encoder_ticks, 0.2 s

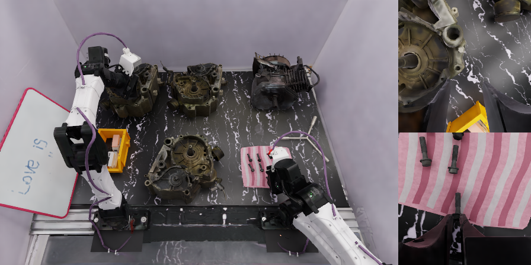R joints 29 18 17 -50 9 10, 135 -257 49, 63 15 -77, 27 -96 4, 10. L joints 5 108 104 -54 28 37, 453 288 200, 52 -42 -74, -63 -77 0, 40. Camera -183 18 949, 51 0 -86, 0 -100 0
2378,2258,2244,1476,2149,2158,10,2107,3273,3237,1429,2363,2472,40

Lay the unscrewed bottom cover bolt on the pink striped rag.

2384,2259,2227,1542,2129,2172,0,2107,3273,3237,1429,2363,2472,40
